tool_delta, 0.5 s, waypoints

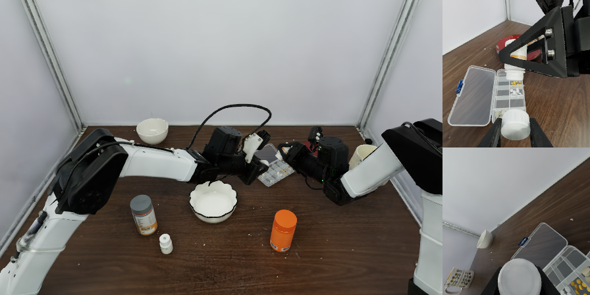R 193 544 654, -48 21 85, 62 77 15, 31. L 117 556 599, 75 45 48, 53 1 -84, 28. Camera 648, 0 63 78, 100 0 0

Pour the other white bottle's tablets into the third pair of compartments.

R504480489511487589469 L539502491500540498472
